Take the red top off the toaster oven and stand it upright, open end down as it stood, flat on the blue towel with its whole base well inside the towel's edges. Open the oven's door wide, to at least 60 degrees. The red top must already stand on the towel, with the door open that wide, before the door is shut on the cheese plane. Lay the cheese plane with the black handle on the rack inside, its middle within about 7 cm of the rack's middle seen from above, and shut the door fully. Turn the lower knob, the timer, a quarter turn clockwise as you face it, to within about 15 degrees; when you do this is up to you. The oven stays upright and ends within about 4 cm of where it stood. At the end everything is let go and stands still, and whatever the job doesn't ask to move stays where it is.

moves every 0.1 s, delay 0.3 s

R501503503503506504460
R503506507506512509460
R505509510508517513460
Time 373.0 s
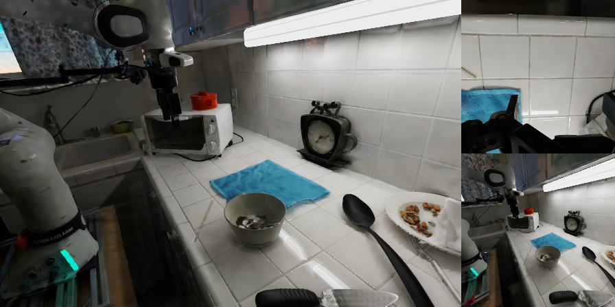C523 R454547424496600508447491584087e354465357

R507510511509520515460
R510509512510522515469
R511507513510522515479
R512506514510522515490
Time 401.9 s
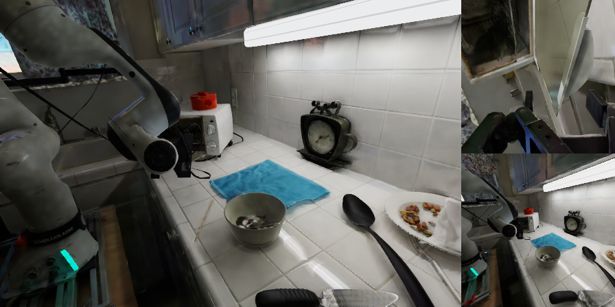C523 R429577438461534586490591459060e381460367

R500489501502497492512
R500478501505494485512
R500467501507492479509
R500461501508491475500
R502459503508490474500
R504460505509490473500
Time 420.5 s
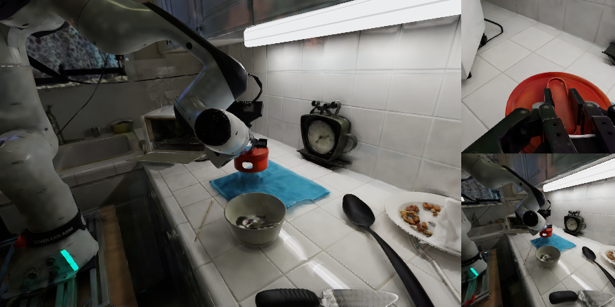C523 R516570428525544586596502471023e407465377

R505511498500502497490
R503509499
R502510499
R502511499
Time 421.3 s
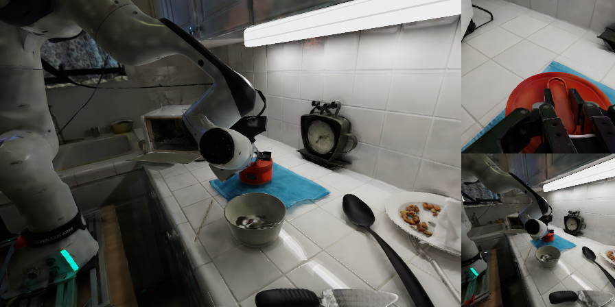C523 R519579426527545585595501470023e414468380

R501502499
hold
hold
hold
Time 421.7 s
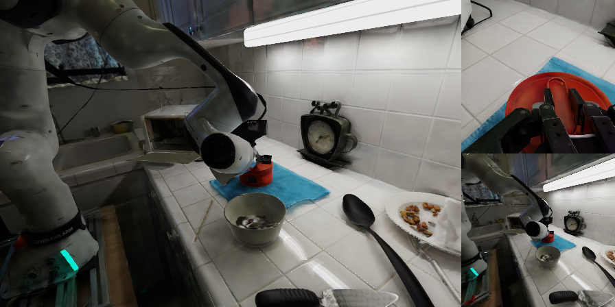C523 R519581426527545585595501470023e416469381

R499502500
R497502500
R497501501
R497500501501500501538
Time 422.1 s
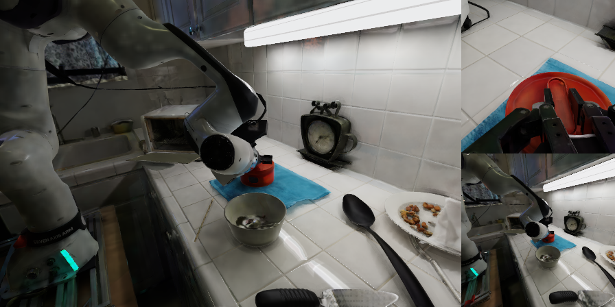C523 R520581426528544585595500469023e416469381

R498500501501500501538
R498500501500500501538
R499500500500500500528
R499500500500500500519
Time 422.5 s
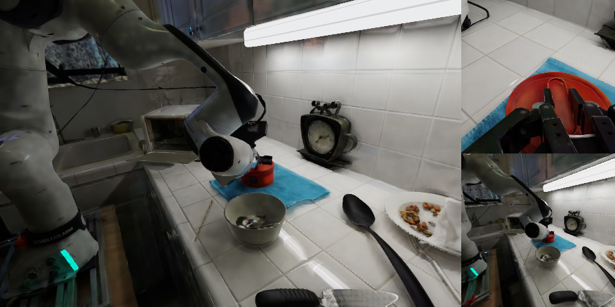C523 R519581426528544585595499469028e416469381

R500499499500500500509
R500499499
hold
hold
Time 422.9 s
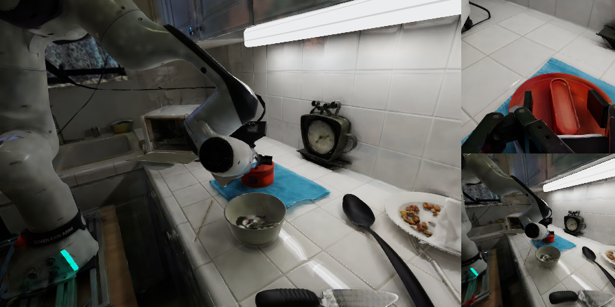C523 R519582426528544585595500469061e416469381

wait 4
R498486496
R497472492
R495462478498503501500
R492456465497507502500
R491464454495511503500
R489474449494514503500
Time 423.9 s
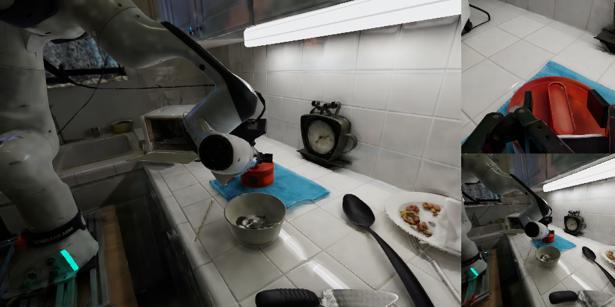C523 R520578425528543586595499469061e414468380

R488483449494515504500
R489491463495511504500
R490493463495511504500
R492494460495512504500
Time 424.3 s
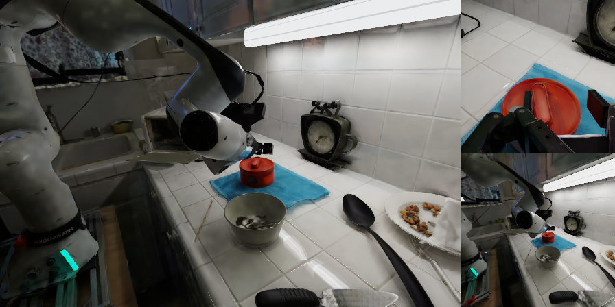C523 R519568413536546581592498460061e404464374

R492493454494513504500
R493493463495511503500
R493492461495511503500
R493493459495512503500
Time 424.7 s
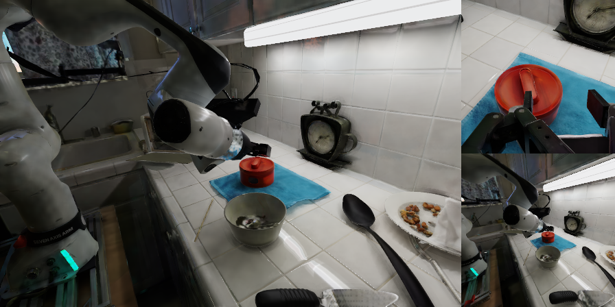C523 R518565402544550575587498450061e395462369

R493493453495514504500
R493495462496511503500
R493495461496512503500
R493497458495512503500
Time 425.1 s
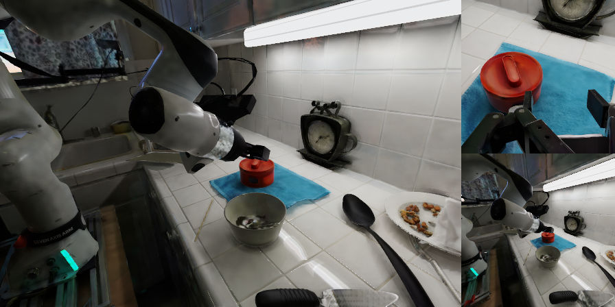C523 R517563390551554567581496441061e389461366

R493499452495514503500
R494499462496511503500
R494500460496512503500
R494502457495512503500
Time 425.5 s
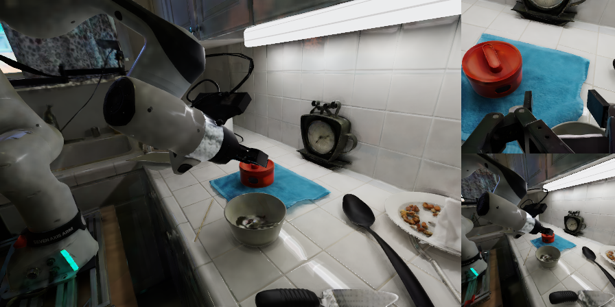C523 R516561378557557559574495433061e384460364

R494503452495514503500
R494503462496511503500
R494505461496511503500
R494507458496512503500
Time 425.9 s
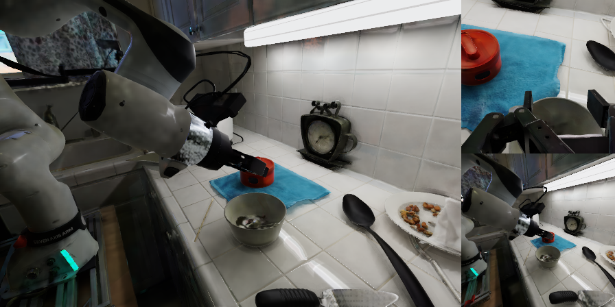C523 R515561367562560549566493425061e380460363

R494509452495514503500
R495507461496511502500
R496509460496511502500
R497511458496512502500
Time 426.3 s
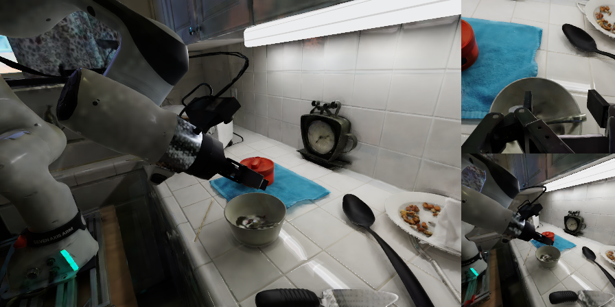C523 R514563355566563540558491419061e379460363

R497514452495514503500
R498513460496511502500
R498515459495511502500
R499515455494512502500
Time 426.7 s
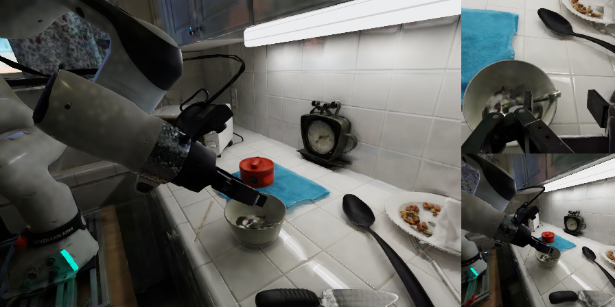C523 R512565344569565531549488414061e379460362

R500516450494512502500
R502513457494510502500
R504512459494509502500
R505510463494509502500
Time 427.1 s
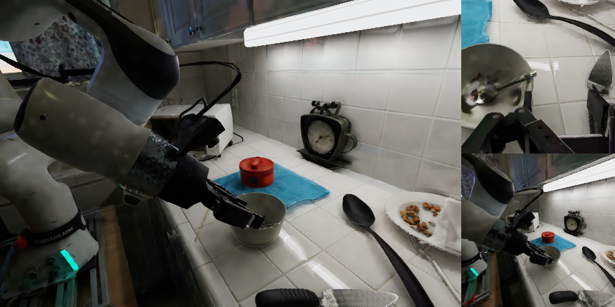C523 R510568333571567521540487409061e381460362

R505509466495508502500
R504508469495507502500
R504507471495506502500
R504506474495505501500
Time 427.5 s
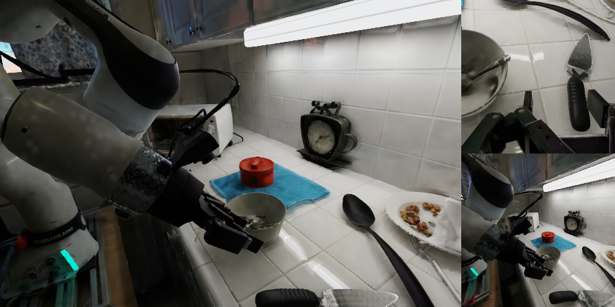C523 R509571324572568514532485407061e384461362

R504505477496505501500
R504505478496505501500
R504504478496504501500
R504504478496504501500
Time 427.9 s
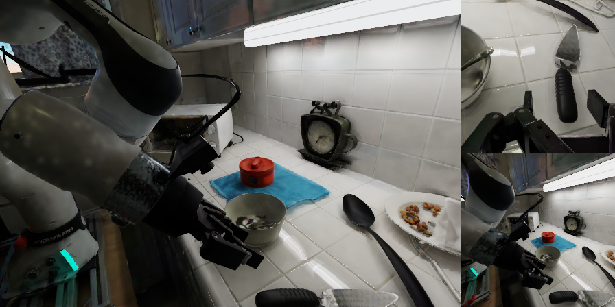C523 R509573319572569509528483406061e387461363

R504503481496504501500
R504503484496503501500
R505502487496502501500
R505501488496502501500
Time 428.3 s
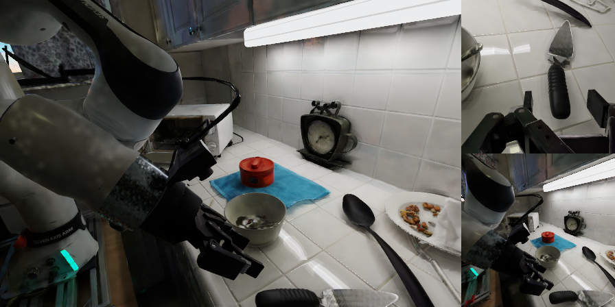C523 R509573316572569507526483405061e389461363

R505501488497502501500
R504501489497502501500
R504501491497501501500
R503502495
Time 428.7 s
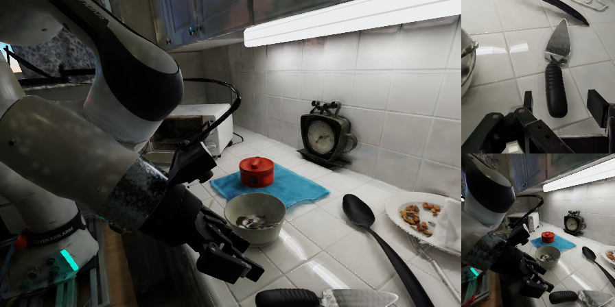C523 R509574315572570506525482405061e390461363

R503501498
hold
hold
hold
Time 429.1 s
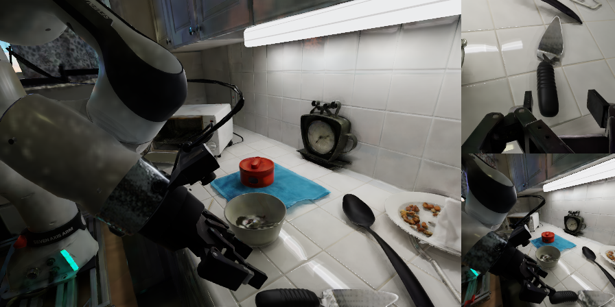C523 R510574312571570503524480405061e391461363

hold
R499499501
R499499501
R499499502
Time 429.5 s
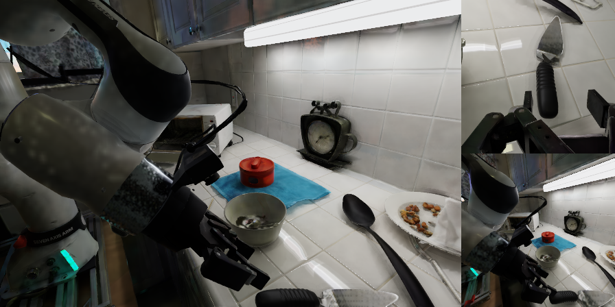C523 R510574312571571503524479405061e393461363

R499499502
R499499502
R499499502
R502514500
R505526499501499499500
R507535497
R509534495500497501500
R512531494500497501500
R513526494
R513522495
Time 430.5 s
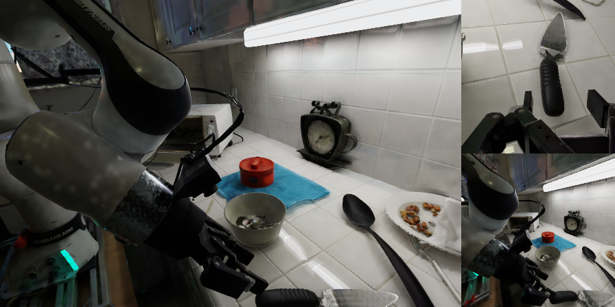C523 R510579313572570503523480405061e396462364

R511520494
R509514495
R508512495
R507511496500498499500
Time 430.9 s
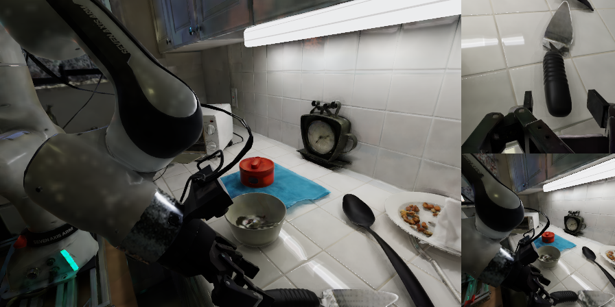C523 R512586313571571504525480405061e404464365

R507512496
R507513496
R507512496
R506510496
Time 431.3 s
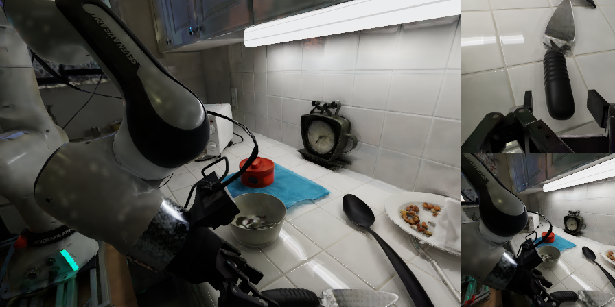C523 R513589312571571504525480405061e408466366

R505507496
R504505496
R504504497
R503504497
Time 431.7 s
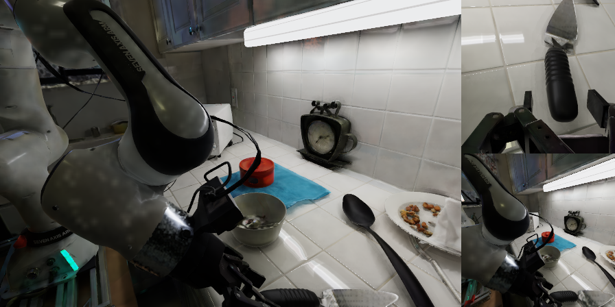C523 R514591312571571504525479405061e411467366

R503504497
R502504497
R501503497
R501502499
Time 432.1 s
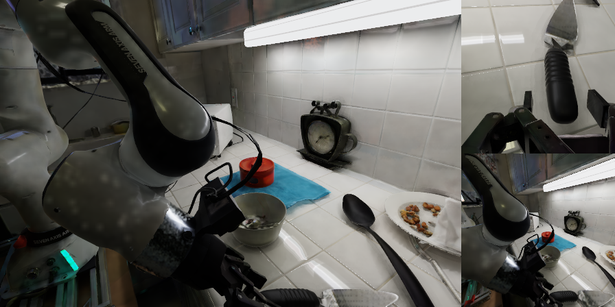C523 R515592312571571504526480406061e411467366

hold
hold
R500499502
R500499502
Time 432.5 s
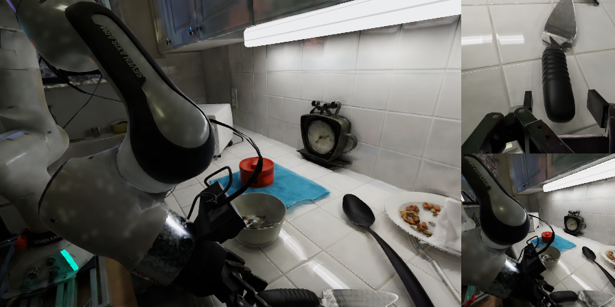C523 R515593311571570505526480406061e413468366

hold
hold
hold
hold
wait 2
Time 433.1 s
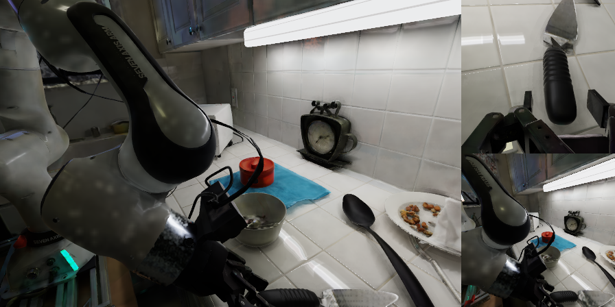C523 R516593312571570505527480406061e413468366

R499499500500500500460
R499499500500500500460
R499499500500500500460
R500499500500499500460
R500499501500499500463
R500499501500499500472
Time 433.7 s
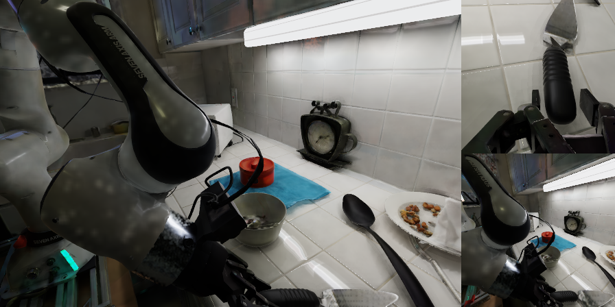C523 R515593311571570505526480406042e413468366

R500499501500499500473
R500499501500499500473
R500499501500499500473
hold
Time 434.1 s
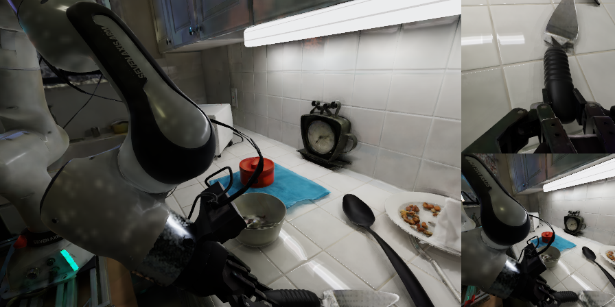C523 R515593311571570505527480406026e413468366

hold
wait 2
R496477508501496499490
R492454517502492499490
R486436527504488498490
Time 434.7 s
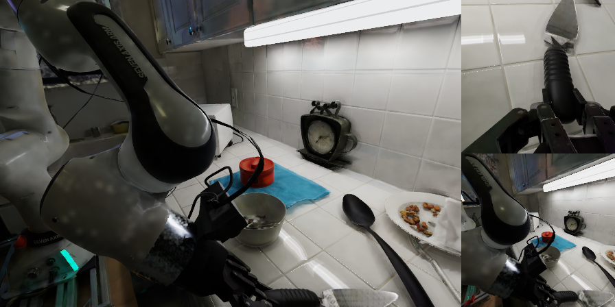C523 R515593311571570505527479406026e412467366

R480425535505487497490
R471430547506484497490
R464439557507481497490
R463459560507481497490
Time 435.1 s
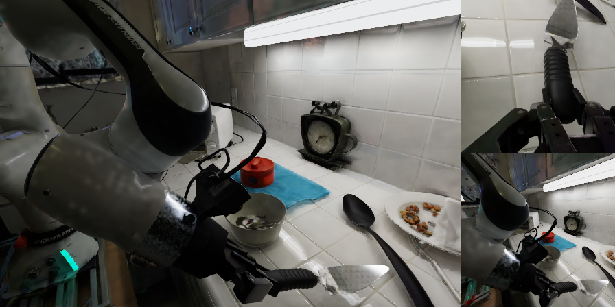C523 R515582315569571513538480410026e403464364

R465475559507482498490
R468487556507484499490
R476495542506489500490
R478498540506489501490
